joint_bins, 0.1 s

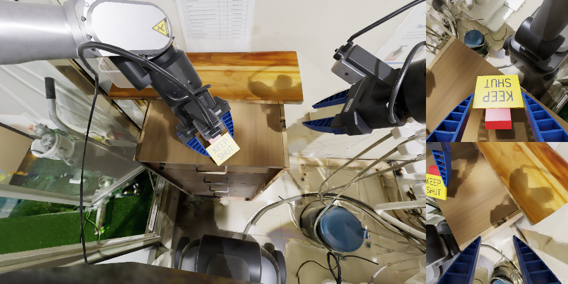R joints -35 -87 22 -122 -99 59 -109, 373 -182 77, 29 51 -81, 87 -50 -1, 50. L joints -101 56 -99 -92 -41 -60 12, 316 35 23, -33 -43 -84, -66 74 -12, 72. Camera 135 -10 444, 39 13 -91, 10 -99 -9

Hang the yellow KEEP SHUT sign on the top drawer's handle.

128 128 128 128 128 128 128 124 125 130 131 116 114 128 120 163
